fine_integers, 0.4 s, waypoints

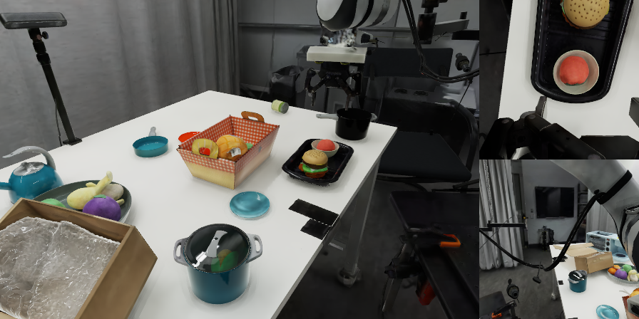R 340 -464 159, 0 0 -100, 97 -26 0, 88. Camera 482 397 459, 12 -87 -48, -99 -13 -2
33975,-46387,15885,-24947,-19094,-2,8820

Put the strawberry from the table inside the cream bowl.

done
